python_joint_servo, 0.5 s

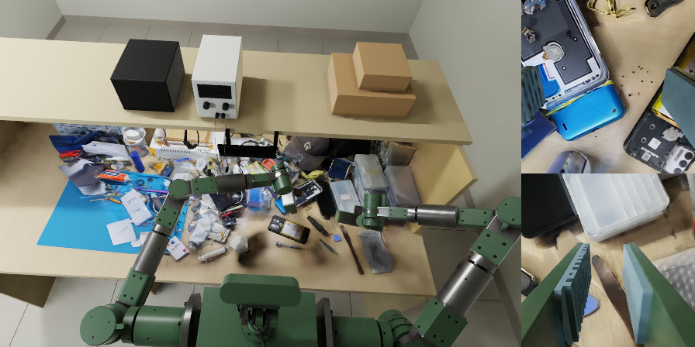R joints 38 59 -42 -118 79 57 97, 437 -352 100, 46 -7 -88, -18 -98 -1, 21. L joints -11 106 12 -61 -107 66 7, 517 -124 70, 9 -28 -96, -99 -16 -5, 76. Camera -108 11 1195, 56 0 -83, 4 -100 3
right.servo_j([0.656, 1.036, -0.740, -2.068, 1.377, 1.003, 1.702])
right.gripper.move(0.021)
left.servo_j([-0.201, 1.843, 0.209, -1.061, -1.859, 1.148, 0.122])
left.gripper.move(0.076)

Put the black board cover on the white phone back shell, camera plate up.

right.gripper.move(0.020)
left.servo_j([-0.210, 1.813, 0.187, -1.191, -1.898, 1.343, 0.535])
left.gripper.move(0.077)
